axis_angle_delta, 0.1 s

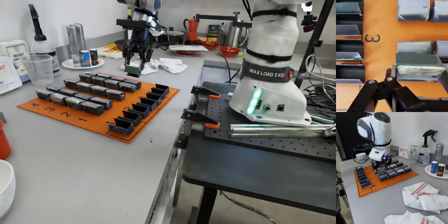R 477 -132 94, 4 44 -90, 100 -9 0, 64. Camera 94 594 350, 25 -83 -50, -95 -32 5

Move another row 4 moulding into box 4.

position: -4.4 -0.9 0.2; rotation: 0.99 -0.09 0.06 6.6; gripper: 5.2
